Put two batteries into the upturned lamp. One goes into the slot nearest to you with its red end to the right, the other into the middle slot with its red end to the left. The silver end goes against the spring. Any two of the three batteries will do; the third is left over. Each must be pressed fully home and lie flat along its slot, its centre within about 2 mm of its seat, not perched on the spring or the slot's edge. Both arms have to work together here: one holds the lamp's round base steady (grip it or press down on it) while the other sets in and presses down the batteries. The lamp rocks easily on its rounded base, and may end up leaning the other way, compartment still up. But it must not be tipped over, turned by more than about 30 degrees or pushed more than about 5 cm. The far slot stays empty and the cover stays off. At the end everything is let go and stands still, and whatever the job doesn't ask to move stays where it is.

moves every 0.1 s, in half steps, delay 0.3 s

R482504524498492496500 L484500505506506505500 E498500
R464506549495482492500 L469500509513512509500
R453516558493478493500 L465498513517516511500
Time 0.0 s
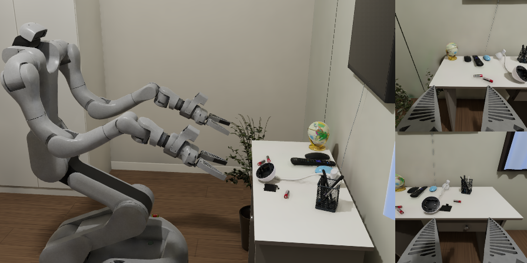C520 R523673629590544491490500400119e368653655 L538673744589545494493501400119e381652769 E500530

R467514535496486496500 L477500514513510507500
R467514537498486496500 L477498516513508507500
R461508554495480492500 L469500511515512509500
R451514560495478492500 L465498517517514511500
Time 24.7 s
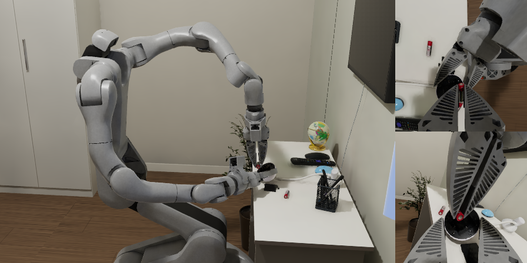C520 R567691662563515576574461446087e432660585 L559685658513599509402512514012e502552701 E500530

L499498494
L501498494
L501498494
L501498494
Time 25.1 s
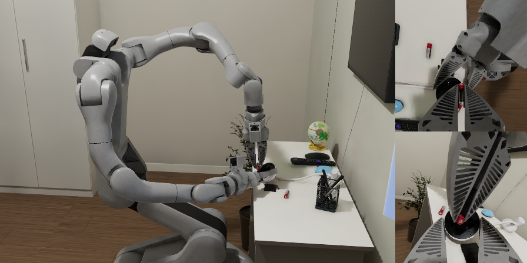C520 R567691662563515576574461446087e432660585 L558686656513599509402512514012e502552700 E500530

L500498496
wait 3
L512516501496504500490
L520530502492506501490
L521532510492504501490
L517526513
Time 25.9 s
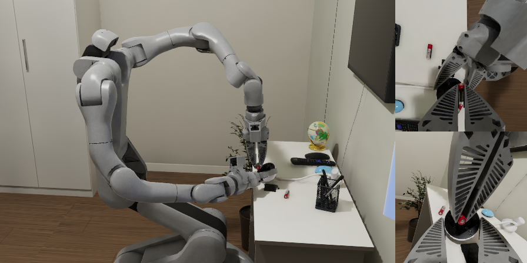C520 R567691662563515576574461446087e432660585 L558685656514599509402512514012e502552700 E500530

L517522513
L513516511
L507512511504500500490
L505510514508498499490
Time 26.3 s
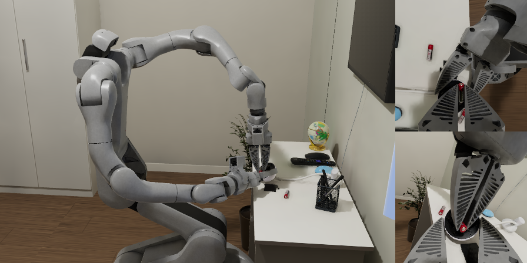C520 R567691662563515576574461446087e432660585 L562691656513599503402513516012e503556703 E500530

L505510516510496499490
L505510512516490499490
L505510508522486498490
L504510502524484498490
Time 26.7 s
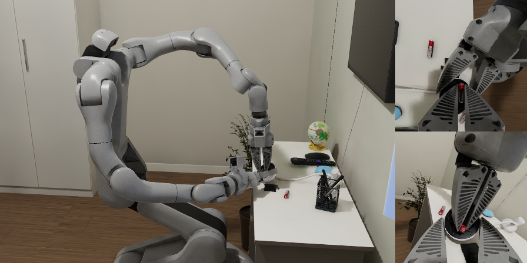C520 R567691662563515576574461446087e432660585 L564693657514599506402513516012e503558699 E500530

L504510502526484498490
L502508502516492499490
L500504500e497510486
L500502504502500498514
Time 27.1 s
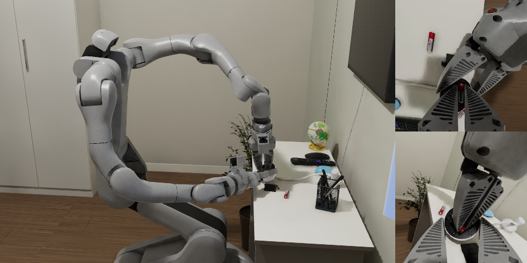C520 R567691662563515576574461446087e432660585 L565695659513597521401512507012e502563687 E500530

L500502504500500500510
L500502504500500500508
L507500505
L506500503
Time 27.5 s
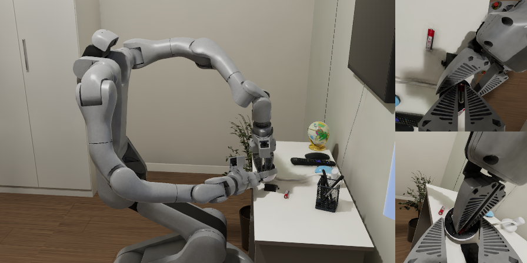C520 R567691662563515576574461446087e432660585 L565695658513596526401512505015e501566680 E500530

L506500503
L506500503
L506500503
L506500503
L506500503
L506500503
L506500503
L506500503
L506500503
L504484500
L501468494
L502472496500500498488
L500488498500500500487
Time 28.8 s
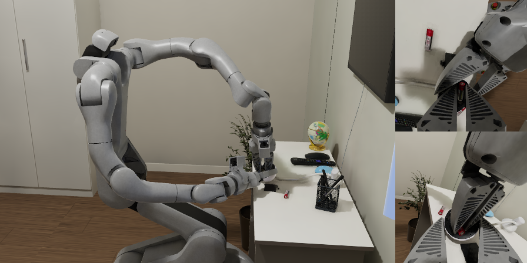C520 R567691662563515576574461446087e432660585 L564695658513596526401512505018e501565680 E500530

L500496504
L500498504500500500505
L500498502500500500505
L502498502500500500505
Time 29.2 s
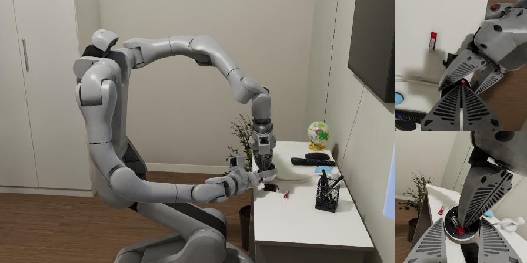C520 R567691662563515576574461446087e432660585 L565692657514596526401513506001e501563680 E500530

L502504504500500500505
L503512506502500500505
L503516508502500500505
L503516506500502500505
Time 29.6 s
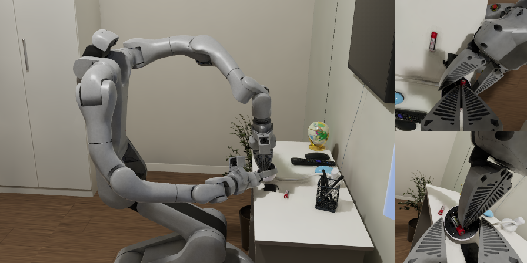C520 R567691662563515576574461446087e432660585 L565691658514596526401513506001e501563681 E500530

L503514506
L500500500 B500500500
L500500500
L498492498
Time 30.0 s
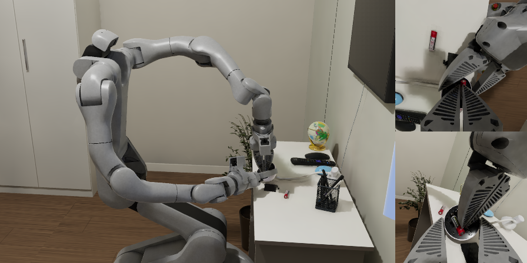C520 R567691662563516576574461446087e432660585 L565692658514596526401513505002e501564680 E500530

L498492498
L498496500
hold
hold
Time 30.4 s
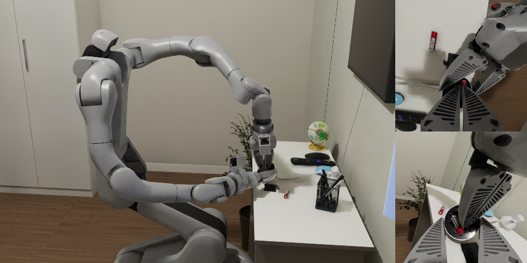C520 R567691662563516576574461446087e432660585 L565692658514596526401513506002e501564680 E500530

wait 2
L498494498
L498486496
L496490498492504499521
L492496499486510497521
L495498507484512497511
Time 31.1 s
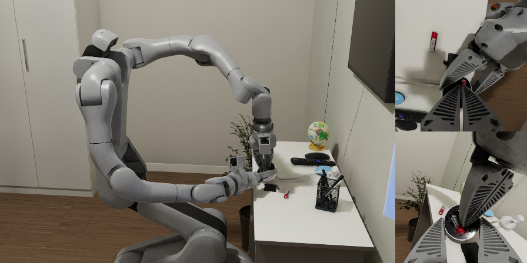C520 R567691662563516576574461446087e432660585 L565691658514596526401513506002e501562682 E500530

L494500505482514498500
L498500502488508497500
hold
L502504496
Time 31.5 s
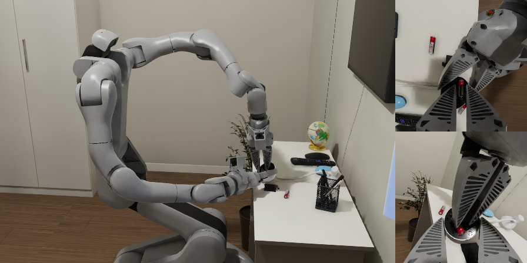C520 R567691662563516576574461446087e432660585 L563690657517597516402515512021e502558692 E500530

L504510498
L504512498
L504512498
L504514498
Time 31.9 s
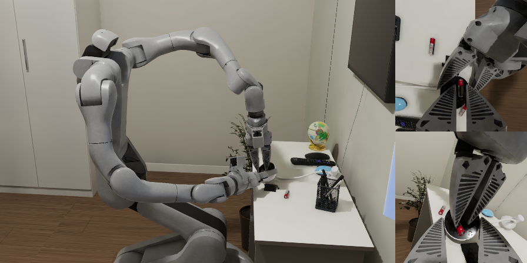C520 R567691662563516576574461446087e432660585 L563690658518598513402516514021e503557698 E500530

L504516500
L504510500
L504506500
L504502498500500500478
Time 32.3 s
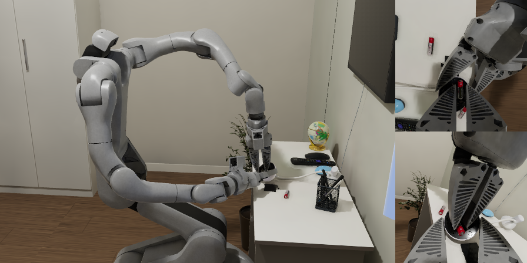C520 R567691662563516576574461446087e432660585 L563692658518598512402516513021e503558698 E500530

L504502498500500500479
hold
hold
hold
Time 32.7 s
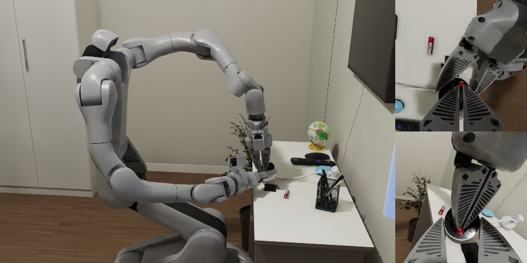C520 R567691662563516576574461446087e432660585 L564693658518598512402516513005e503559697 E500530

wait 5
L500498500500502500523
L498492498500502500523
L496494500500500500516
L500496500
L502502502
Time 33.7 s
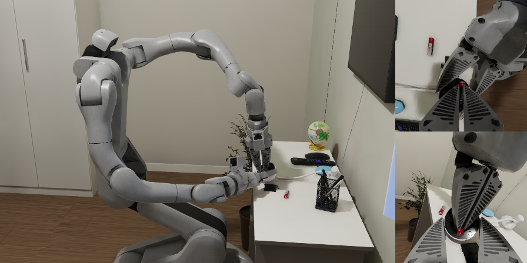C520 R567691662563516576574461446087e432660585 L564693657518598512402516514013e503559697 E500530

L502506500
L502506500
L504508500
L504512500
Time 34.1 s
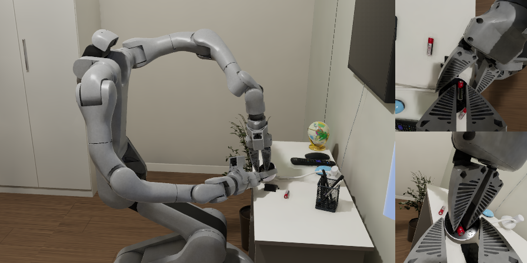C520 R567691662563516576574461446087e432660585 L563693658518598512402516514021e503559697 E500530

L504508500
L502504500
hold
L504500500500500500479
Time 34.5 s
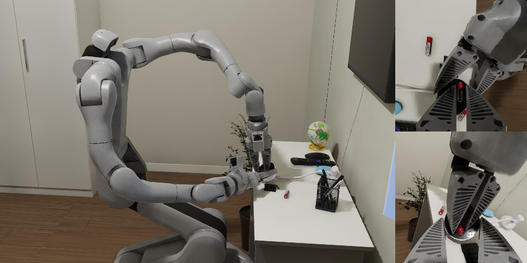C520 R567691662563516576574461446087e432660585 L563694658517598512402516513021e504560697 E500530

L502500500500500500479
L498502500500500500489
L498502500500500500489
L500500500500500500489
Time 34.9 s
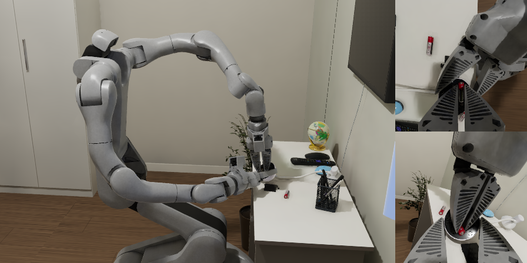C520 R567691662563516576574461446087e432660585 L564695658518598512402516514012e504560697 E500530

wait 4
L498498504
L499494508
L499492510
L501492512
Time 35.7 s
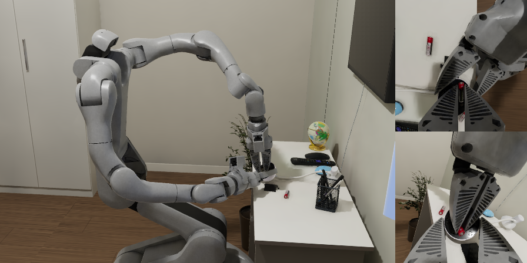C520 R567691662563516576574461446087e432660585 L564695658518598512402516514012e504560697 E500530

L501494508
L502496504
L504500502508494499490
L504502502514490499490
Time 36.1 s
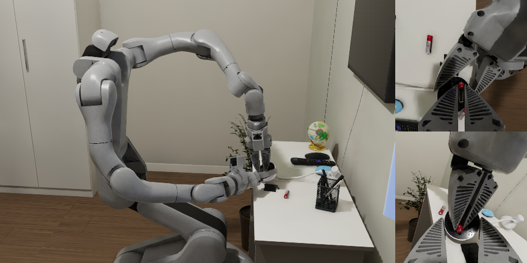C520 R567691662563516576574461446087e432660585 L564694659518598512402516514012e504559699 E500530

L504504502518488498490
L504506502518488498490
L504506500516490497490
L504506502516492497490
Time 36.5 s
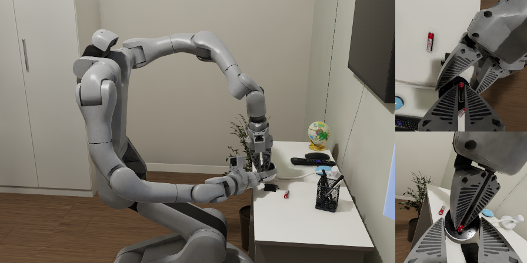C520 R567691662563516576574461446087e432660585 L564694659518597518402516510012e503561692 E500530

L502502502510494499490
hold
L502498504
L503500506
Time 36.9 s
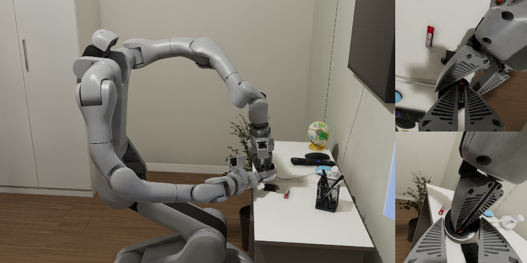C520 R567691662563516576574461446087e432660585 L565695659517594529401516505012e501565680 E500530

L503500506
L502498504
hold
hold
hold
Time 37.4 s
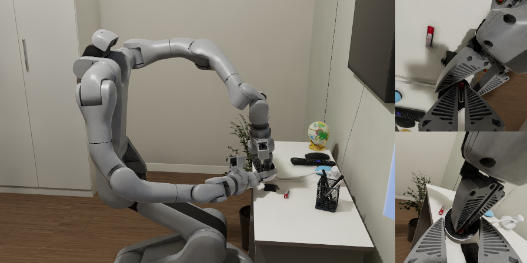C520 R567691662563516576574461446087e432660585 L565695659517594530401516504012e501566678 E500530

L504502500
L506506499
L504506498
L504504498
L504502498502502498514
L502502498502502498510
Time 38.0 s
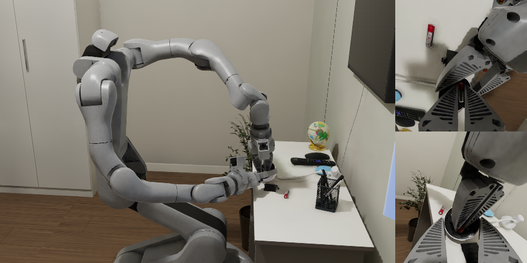C520 R567691662563516576574461446087e432660585 L565695660516594531401516503012e500567678 E500530

L502504498500500500508
L498504498
L498504498
L496504498
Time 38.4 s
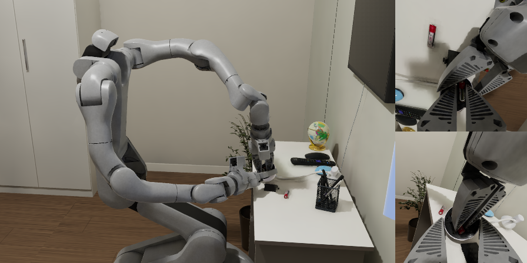C520 R567691662563516576574461446087e432660585 L566695660517593531402517504019e500567677 E500530

L496504498
L498504498
L498504498
L496504498
L496504498
L498504498
L498504498
L496504498
L493488493
L493472487
L495478486498502500487
L495492490498502500487
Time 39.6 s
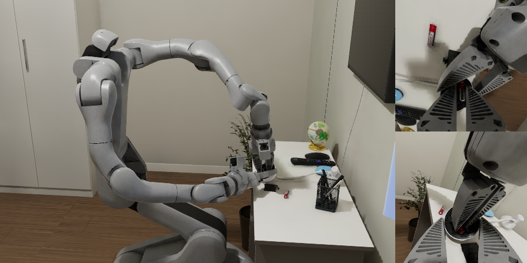C520 R567691662563516576574461446087e432660585 L566695660517593531401517504019e500567677 E500530

L497498492
L499498492498500500505
L499500492498500500505
L499500492498500500505
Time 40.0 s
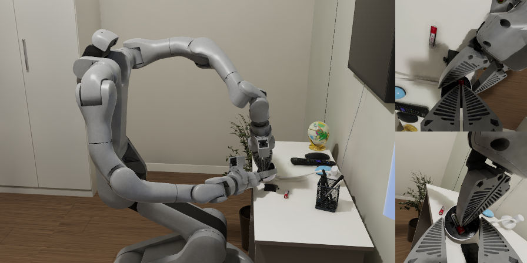C520 R567691662563515576574461446086e432660585 L565692659517593532401517504002e500565677 E500530

L501506494498500500505
L502510498500500500505
L500516500500502500505
L502516502
L502512504
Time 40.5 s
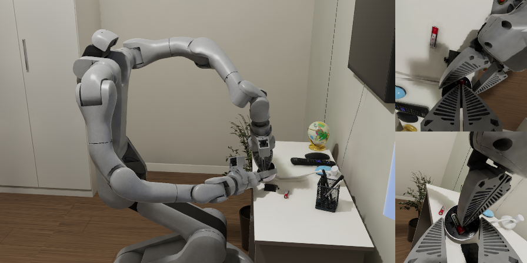C520 R567691662563515576574461446086e432660585 L565692659517593531401517503002e500565677 E500530

L505512506
L505514506
L505512506e497502490
L502508504e495500490
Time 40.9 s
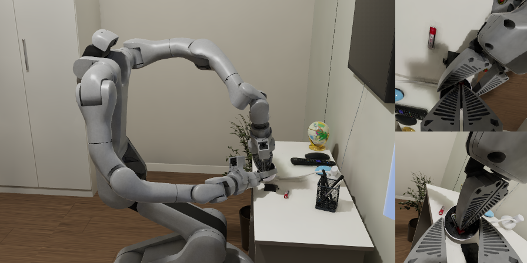C520 R567691662563516576574461446086e432660585 L565694659517594531401517504002e500566677 E500530

L502504502
L502504504
L502504504
L502506504
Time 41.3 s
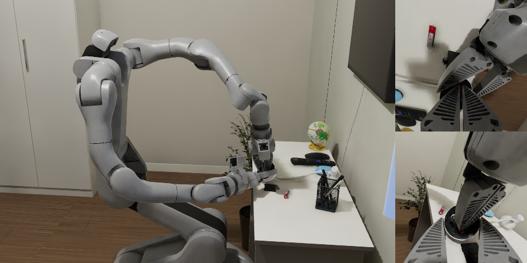C520 R567691662563516576574461446086e432660585 L566695659517594531401517504002e500566676 E500530

L502506504
L502504504
L502504504
L494478505
L489450507
L492438519498512504526
L497442530495524510526
L504452550495530510513
L509460561495532510500
